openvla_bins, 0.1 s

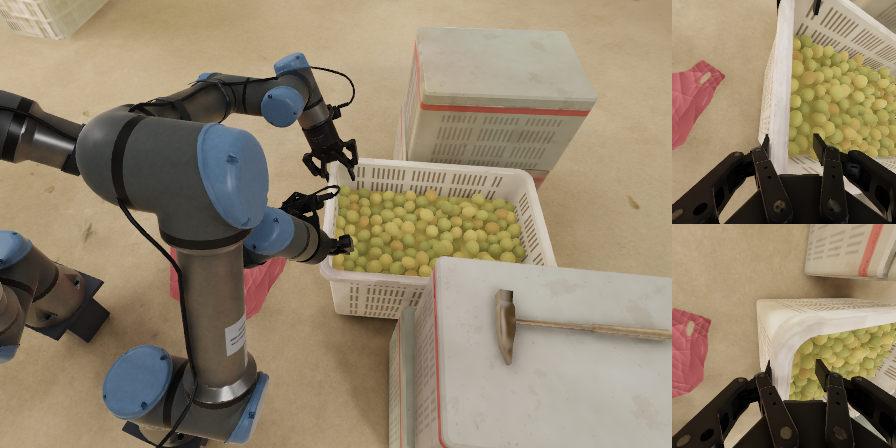R 15 -114 1042, 37 75 55, 92 -22 -31, 57. L -4 65 910, 36 18 92, 92 -22 -32, 57. Camera 1073, 0 -57 -82

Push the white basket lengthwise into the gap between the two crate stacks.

129 128 128 128 128 128 164 129 128 128 128 128 128 164
